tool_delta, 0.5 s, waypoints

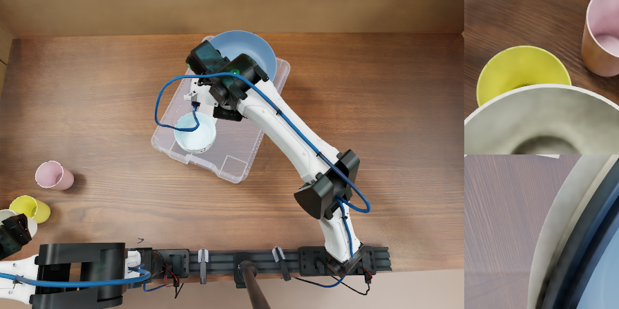R -3 689 358, 2 93 36, 18 -36 92, 11. L -521 712 55, -27 75 60, 89 -5 46, 76. Camera 898, 0 95 30, 100 0 0

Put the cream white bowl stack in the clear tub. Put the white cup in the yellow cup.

R497496507500499494489 L489496501507499498486
